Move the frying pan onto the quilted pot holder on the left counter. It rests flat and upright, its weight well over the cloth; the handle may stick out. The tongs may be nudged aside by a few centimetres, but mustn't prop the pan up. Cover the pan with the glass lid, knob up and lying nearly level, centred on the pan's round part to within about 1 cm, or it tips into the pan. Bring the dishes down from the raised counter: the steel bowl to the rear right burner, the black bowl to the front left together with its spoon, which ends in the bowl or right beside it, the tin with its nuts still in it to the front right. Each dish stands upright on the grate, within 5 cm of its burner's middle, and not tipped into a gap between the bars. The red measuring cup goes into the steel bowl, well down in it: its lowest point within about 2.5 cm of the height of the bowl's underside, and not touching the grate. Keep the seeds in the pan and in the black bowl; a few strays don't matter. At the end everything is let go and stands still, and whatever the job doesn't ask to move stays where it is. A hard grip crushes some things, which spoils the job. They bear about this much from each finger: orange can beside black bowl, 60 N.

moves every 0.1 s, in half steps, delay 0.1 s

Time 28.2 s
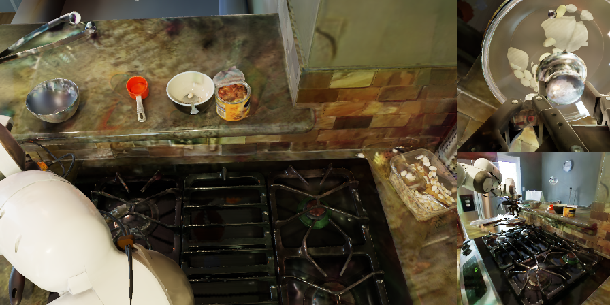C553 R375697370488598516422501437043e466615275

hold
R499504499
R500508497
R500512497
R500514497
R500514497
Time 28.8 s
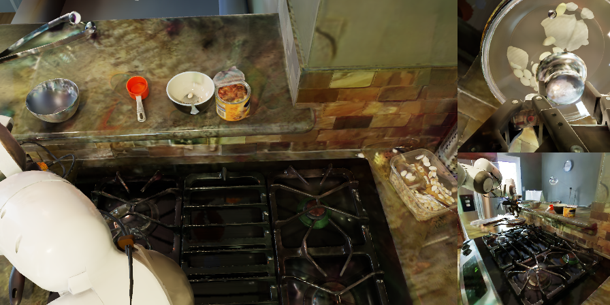C553 R374698371488598516422501437043e466616275

R501514496
R501510496
R501510496
R501510496
R501510496
R501508496
R501508496
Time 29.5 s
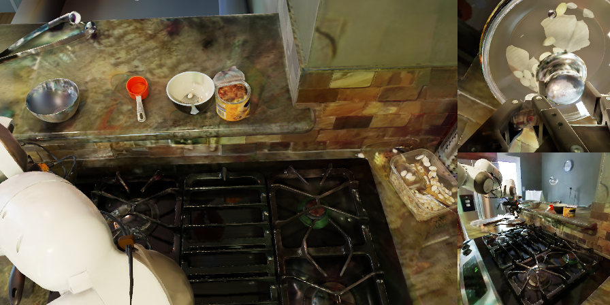C553 R374699371487598516422501437043e466616276

R501506496500502500531
R501506496500502500531
R502506494500500500531
R504506496499500499523
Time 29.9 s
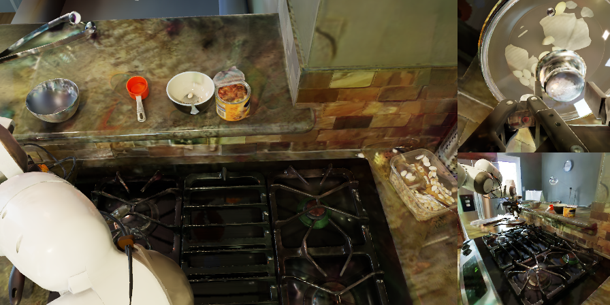C553 R374699371487598517422500438056e466616276

R507504495499500499514
R507502498
R505500497
R504498498
